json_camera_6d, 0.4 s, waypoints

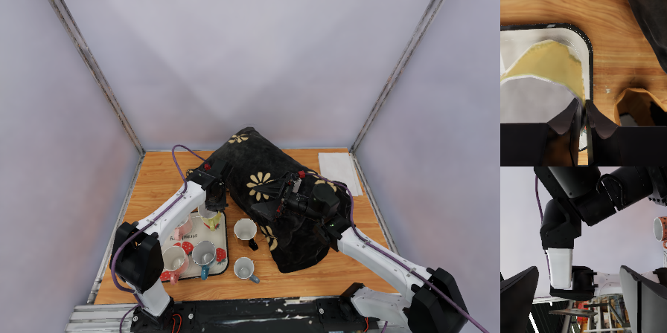R 20 91 658, -90 -33 27, -8 74 66, 79. L -120 162 846, 0 32 95, 100 -8 3, 6. Camera 891, 1 -62 -79
{"right": {"position": [0.020, 0.091, 0.658], "rotation": [0.419, -0.580, 0.699, -0.079, 0.744, 0.664], "gripper": 0.079}, "left": {"position": [-0.120, 0.162, 0.846], "rotation": [-0.081, -0.946, 0.315, 0.997, -0.076, 0.026], "gripper": 0.006}}

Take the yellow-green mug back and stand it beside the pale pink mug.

{"right": {"position": [0.020, 0.091, 0.658], "rotation": [0.419, -0.579, 0.699, -0.079, 0.744, 0.664], "gripper": 0.080}, "left": {"position": [-0.128, 0.177, 0.838], "rotation": [-0.044, -0.935, 0.352, 0.999, -0.030, 0.043], "gripper": 0.000}}
